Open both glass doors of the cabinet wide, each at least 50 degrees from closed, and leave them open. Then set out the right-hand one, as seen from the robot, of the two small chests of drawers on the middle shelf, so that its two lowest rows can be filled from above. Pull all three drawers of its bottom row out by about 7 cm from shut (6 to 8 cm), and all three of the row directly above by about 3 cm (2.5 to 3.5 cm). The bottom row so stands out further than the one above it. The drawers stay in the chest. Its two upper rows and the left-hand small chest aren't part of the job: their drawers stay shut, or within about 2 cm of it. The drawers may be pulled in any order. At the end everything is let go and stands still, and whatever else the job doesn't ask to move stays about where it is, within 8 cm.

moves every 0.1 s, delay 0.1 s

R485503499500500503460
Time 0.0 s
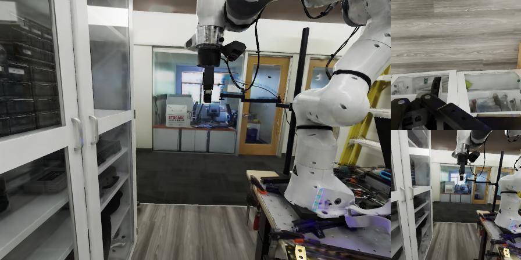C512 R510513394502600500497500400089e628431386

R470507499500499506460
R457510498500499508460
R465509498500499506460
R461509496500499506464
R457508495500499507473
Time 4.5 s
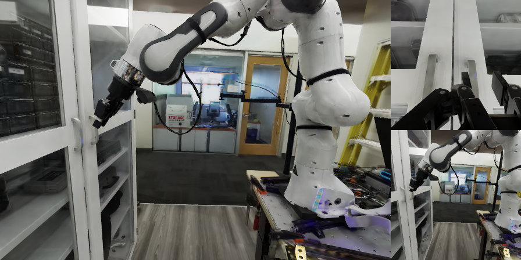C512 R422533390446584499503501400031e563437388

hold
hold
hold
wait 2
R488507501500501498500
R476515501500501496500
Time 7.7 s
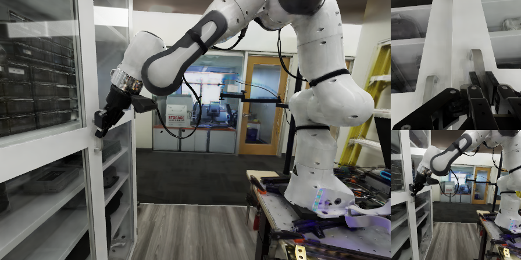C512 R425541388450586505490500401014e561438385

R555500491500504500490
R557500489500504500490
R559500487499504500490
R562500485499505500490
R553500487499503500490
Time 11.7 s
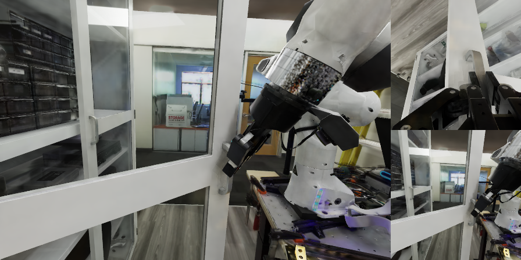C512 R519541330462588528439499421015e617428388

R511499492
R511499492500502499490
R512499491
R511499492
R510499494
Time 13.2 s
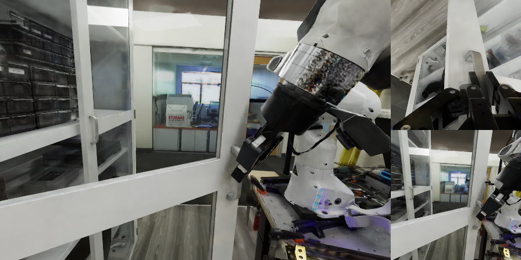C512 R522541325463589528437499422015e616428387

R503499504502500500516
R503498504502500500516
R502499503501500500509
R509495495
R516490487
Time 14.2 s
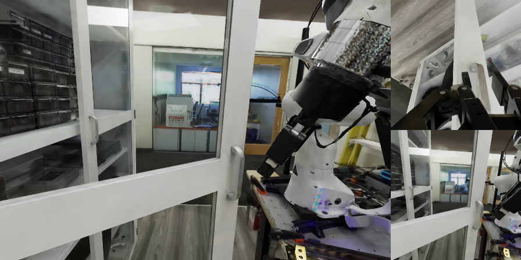C512 R534535321467591526441502419031e623430393

R525491529494487492500
R524490535493485491500
R524489539492483490500
R518492533493486492500
R508494536494485493500
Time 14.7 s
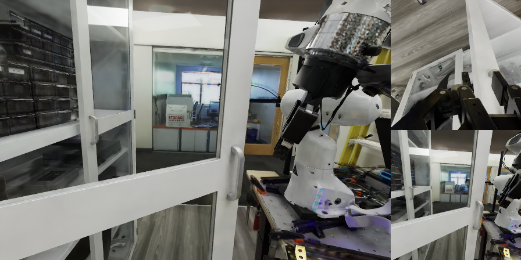C512 R542531329474595517453503412031e632435408

R498497540495484494500
R493499540495484494500
R486500542496484495500
R480500544497484497500
R474500547499484498500
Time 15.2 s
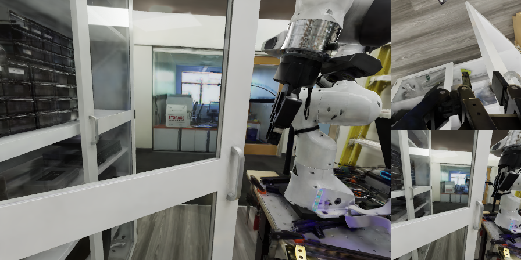C512 R543528343482598506472501404031e639444422

R477501537500489499500
R474502537501491500500
R469502538502491500500
R463502542502490500500
R469502534502493500500
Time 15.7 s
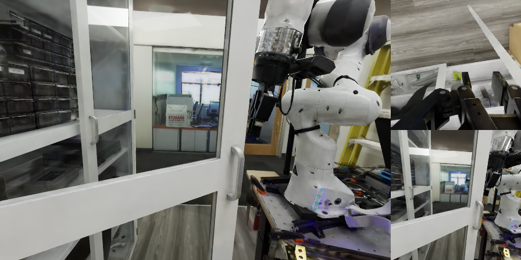C512 R536527355486599502486500401031e641447425

R463501531502495501500
R457502529504497502500e479480486
R449503531505497502500e471474481
R457504525504498501500
R454506524505500501500
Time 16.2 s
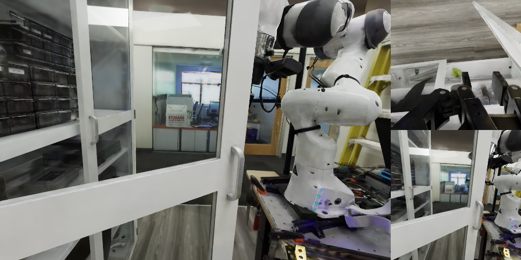C512 R526526364486599501491500400031e638445424

R450506525505501502500
R443507527506502503500
R453507523506502502500
R451507524506502502500
R448507525506502502500
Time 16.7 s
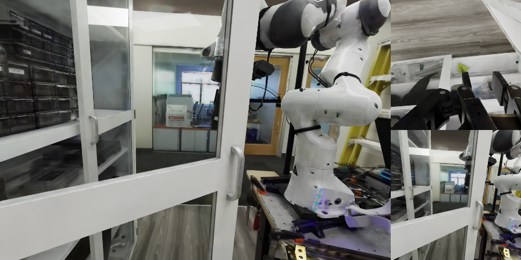C512 R514527370486599504489502401031e629438418

R443507528506502503500
R453507525506501503500
R451507526506501503500
R449507527507502503500
R444507529507502503500
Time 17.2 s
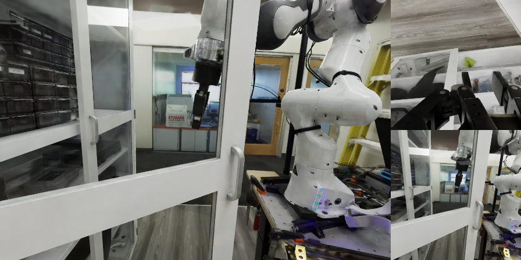C512 R501528375486599507486505401031e619432411

R454507526506501503500
R452508527506501503500
R450508527506500504500
R444508529506500504500
R455507525506500504500
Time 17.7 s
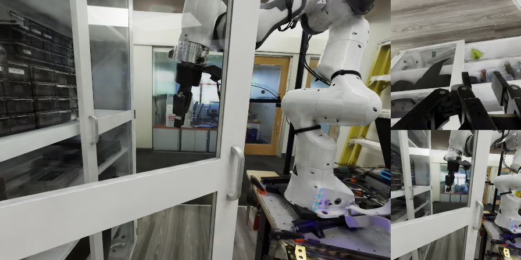C512 R487528380484598511484508402031e608429405

R453508525505499504500
R451508525504499505500
R446508527503498506500
R456507523503498505500
R455508522502497505500
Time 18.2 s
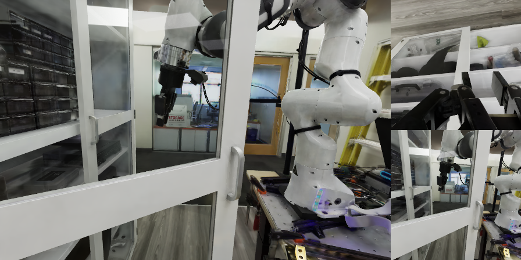C512 R473529387479597513483510402031e598428399

R453508521501497506500
R447508524501496508500
R457507521502497506500
R456508522502496507500
R453507522501494509500
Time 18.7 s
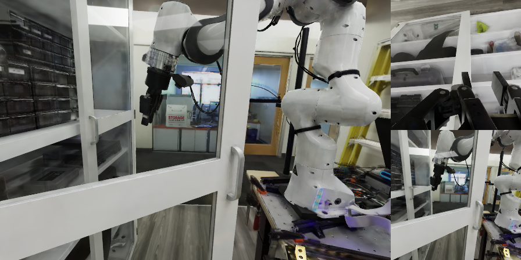C512 R460530392473596512485508401031e589428394

R447507524500493511500
R458507523501494509500
R457507525502494509500
R454507525501493510500
R451506527501492512500
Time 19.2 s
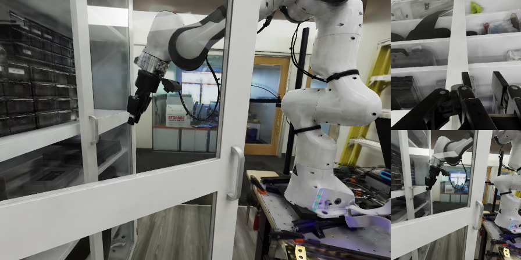C512 R447531396463593505491502400031e581430389

R458506528503494510500
R462507528504495509500
R466507524504496508500
R469506522503496507500
R472505522503496506500
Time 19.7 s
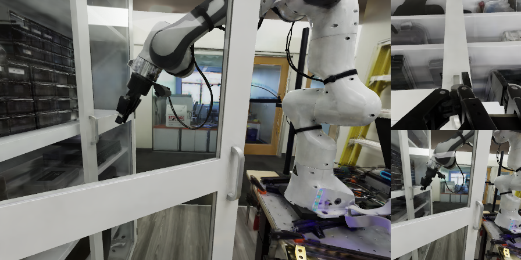C512 R435531400453588499498498400031e572433384

R475505521504497506500
R478505521504498505500
R481505520504498505500
R483506519504498505500
R484506519504499505500
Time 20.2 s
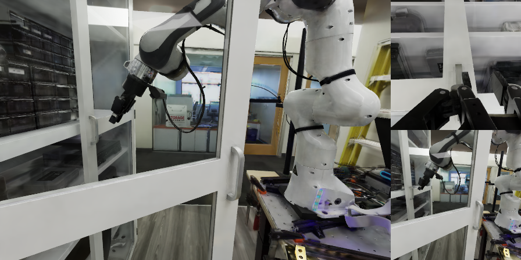C512 R429531402449586496502497400031e567435383

R484506519504499504500
R487506518504500503500
R490505518504500503500
R492505517504500502500
R494505516504500502500
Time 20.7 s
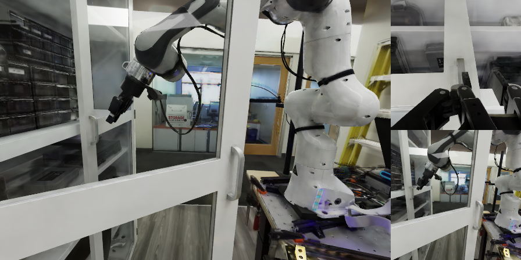C512 R426532403447585495504496400031e565436383

R494505516504500502500
R495506515504501502500
R496506514504501501500
R497504509
R498502504
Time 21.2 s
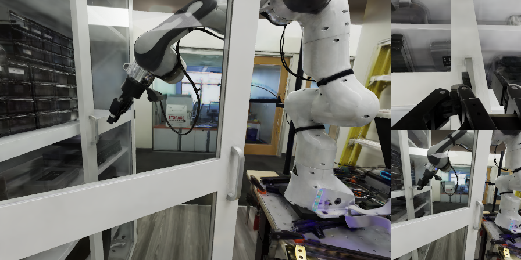C512 R425533407446584497504499400031e564437383

R498499501
hold
hold
hold
R502500500
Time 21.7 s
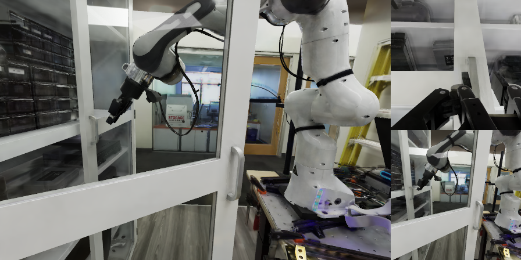C512 R424533407446584498503500400031e563437383

R502500500
R502500500
R502500500
R502500500
R502500500
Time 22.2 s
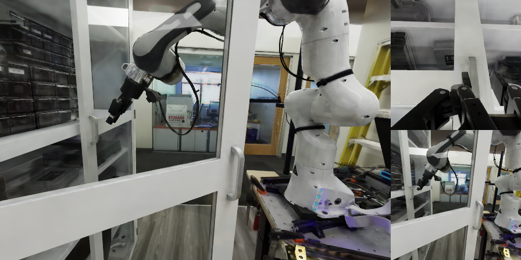C512 R424533407446584499504501400031e563437383

R502500500
R502500500
R502500500
R502500500
R502500499
R502500499
R490509498499500498500
R478517498499500496500
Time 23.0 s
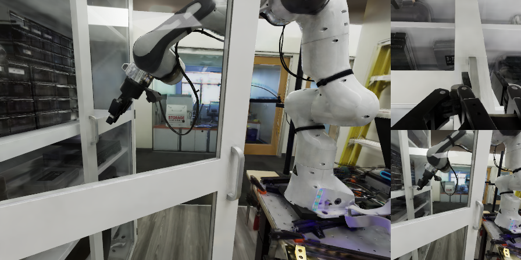C512 R424533408446584499503501400031e562438382

R475518498500500496500
R466519499
R461519498
R462517498
R465515498
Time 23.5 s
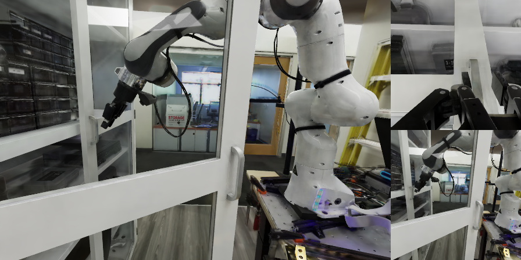C512 R418538407449586499504501400031e556441381

R471511498
R476508497
R481506496498500501469
R485504496497500501469
R488504496497500501471
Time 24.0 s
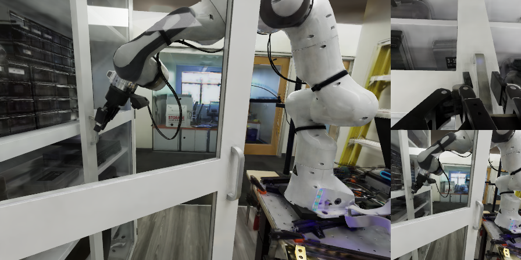C512 R412541407450586500504502400024e550446380

R489503497498500501481
R490503500498500501487
R490503500498500501487
R497503501499499501487
R506503501
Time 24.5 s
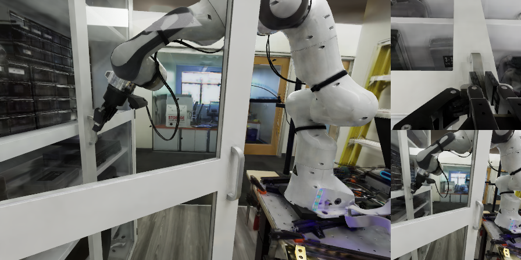C512 R410541406449586499503500400014e549447380

R524503503500495500490
R539503505501493500490
R539503505501494499490
R550503508501493499490
R558503510501493499490
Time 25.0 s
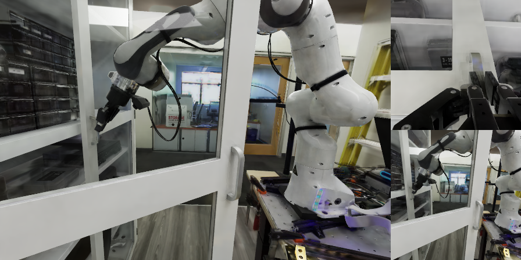C512 R414541407449586496507499400014e552445382

R564503512501492499490
R555503511501494499490
R557503513501494499490
R559503515501494499490
R562503517501494500490
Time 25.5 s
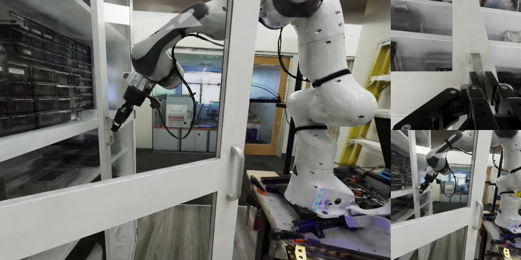C512 R427541409451587491516499401014e561438385

R552503515501496500490
R554503518502496500490
R555503520502495500490
R559503522502494500490
R549503519502496500490
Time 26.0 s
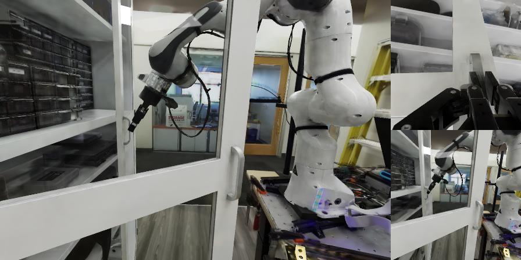C512 R441541413452587488523499403014e571433389

R551503522501495500490
R553503524501495500490
R556503527501494499490
R547503523501496499490
R549503526501496500490
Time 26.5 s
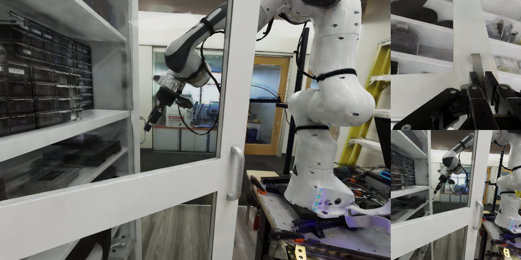C512 R455541418453587484530499405014e581430392

R550503528502495500490
R553503531502494500490
R544502527502496499490
R546502530502496499490
R547502532503496499490
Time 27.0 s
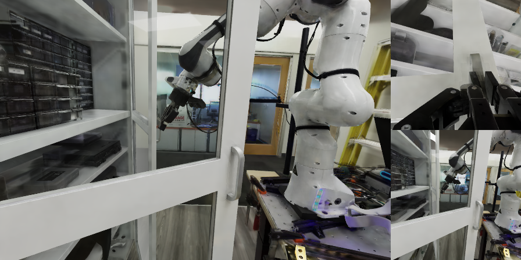C512 R468541424455587480537498407014e590428395

R550502535503495500490
R540502530503497500490
R541502533503496500490
R541502535503496500490
R541502536503495500490
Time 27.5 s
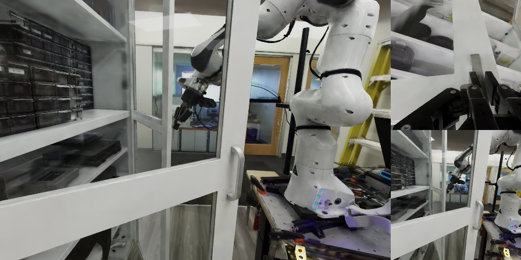C512 R481541432457588477544498410014e598428397

R535502532503497500490
R532502530503497500490
R527502527503498500490
R523502525504498500490
R520502522504499500490
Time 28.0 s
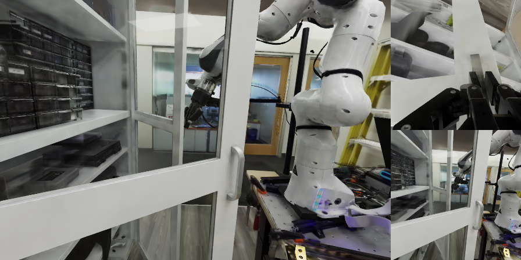C512 R491541440459588474549497413014e604428399

R517502520503499500490
R513502517503500501490
R512502516503500501490
R512502515503500500490
R512502516503500500490
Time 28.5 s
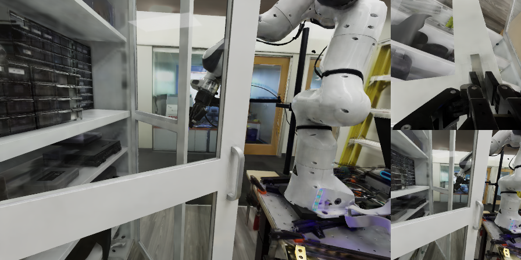C512 R495541444460588473551497414014e605428400

R512502516504499500490
R511502515503499500490
R509502513503500500490
R507502511503500500490
R506502510503500500490
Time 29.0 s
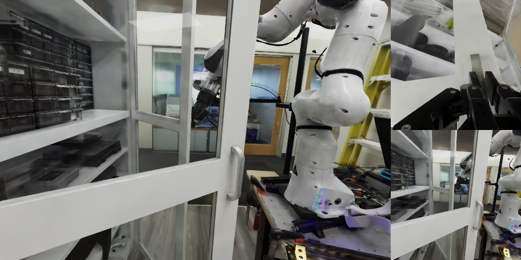C512 R497541446460588473552498415014e606428400

R505502509503501500490
R505502509503501500490
R505502509503501500490e501500498
R505502509503501500490e501500498
R505502509503501500490
R504502508503501500490
R502502506
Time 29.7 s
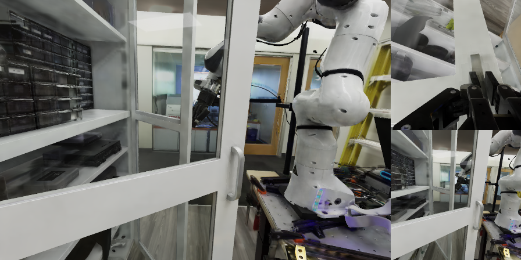C512 R498541447460588473552498415014e606428399

R502502506
R501502505
R501502505503501500517
R501502505503501500517
R501502505503501500517
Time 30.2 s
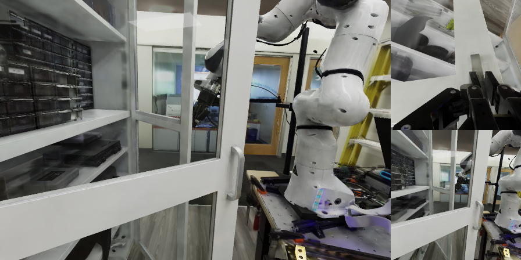C512 R498541447460588473552498415014e606428399

R502503501502500499510
R502503497
R502504496
R502503496
R502503497
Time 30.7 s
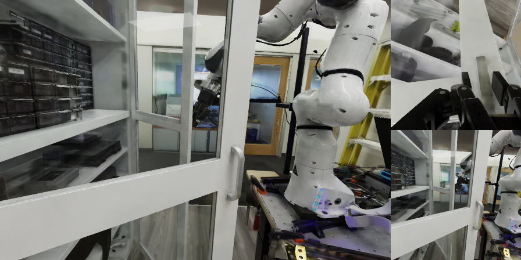C512 R498541449460588476552501414031e606428399

R502501498
R501500498
hold
R510493504
R521487510
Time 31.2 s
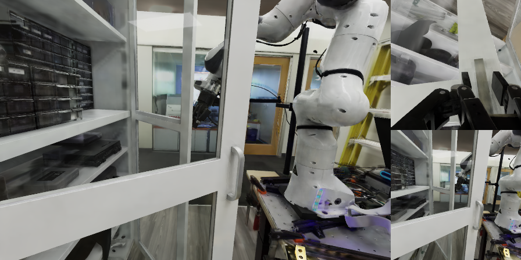C512 R499542449461589476552500414031e607428399

R532481501500506499500
R539477488500512498500
R531479480499511498500
R529480468499514498500
R528483462500517497500
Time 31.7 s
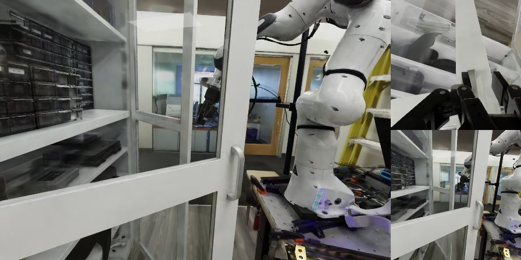C512 R508538450463591483542500409031e617429394

R523489469500514497500
R520489465502517497500
R517489464502520497500
R507489459504523498500
R497489456505524500500
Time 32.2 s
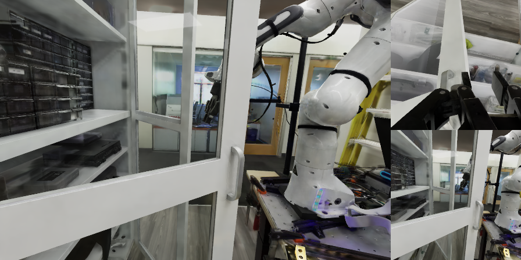C512 R514534437466594492522500402031e629432383

R496492467504518501500
R489494470504516502500
R483495473504517503500
R479495474504517503500
R474496471504517503500
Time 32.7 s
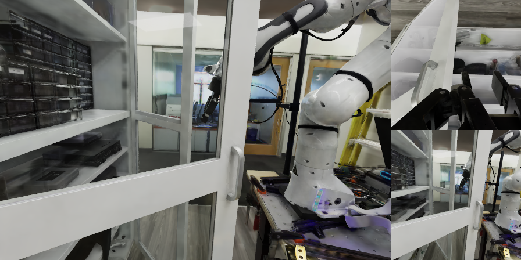C512 R509531424464593506498506400031e634435372

R471496470504518503500
R472496473503517502500
R465496481503519502500
R457495489504520503500
R462496497503516502500
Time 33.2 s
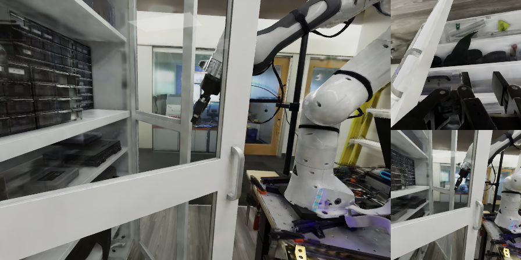C512 R499529413463590521476513404031e629435364

R460499509502515502500
R459500520502514503500
R460499524501513503500
R459500528501513503500
R457500530501513503500
